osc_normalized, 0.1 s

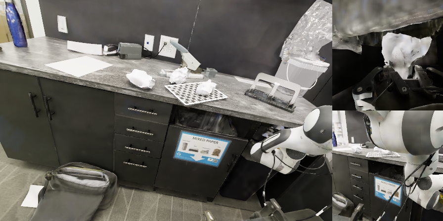R 640 -528 -139, 73 -60 -31, 66 75 10, 40. Camera 32 367 358, 82 -24 -52, -18 -97 18

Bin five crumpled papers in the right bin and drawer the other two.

[0.012, -0.016, -0.006, -0.005, -0.009, -0.003, 0.90]
